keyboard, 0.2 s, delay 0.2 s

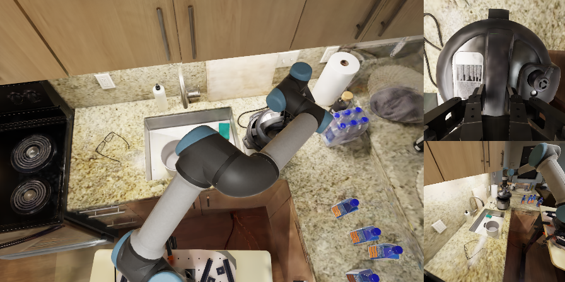R 316 1022 629, 1 100 -6, 18 -6 -98, 28. Camera 1501, 0 89 45, 100 0 0

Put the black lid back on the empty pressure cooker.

> d2 x28
